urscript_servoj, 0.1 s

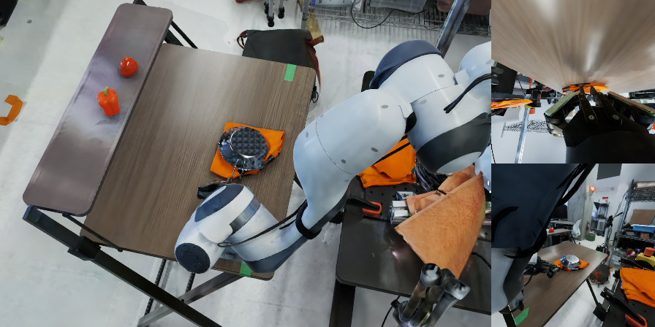R joints 39 67 -12 -74 -35 103 141, 593 147 31, 0 -83 -57, 100 1 -1, 22. Camera 402 798 1173, 13 -52 -84, -97 -25 0
servoj([0.6881, 1.1708, -0.2107, -1.2906, -0.6167, 1.7985, 2.4659])
rq_move(192)

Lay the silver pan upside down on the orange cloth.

servoj([0.6851, 1.1546, -0.2007, -1.3170, -0.6072, 1.8255, 2.4855])
rq_move(255)
